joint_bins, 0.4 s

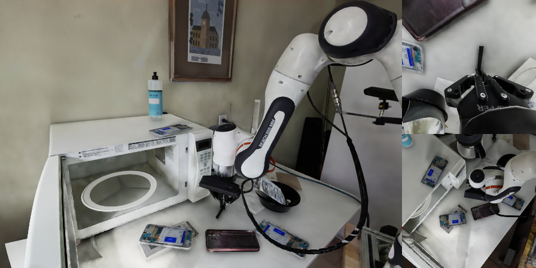R joints -15 29 7 -130 -36 159 102, 525 -56 14, 3 -13 -99, 98 20 0, 10. Camera 197 550 524, 57 -76 -29, -79 -61 4

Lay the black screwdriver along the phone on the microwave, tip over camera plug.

120 87 149 114 157 100 117 0
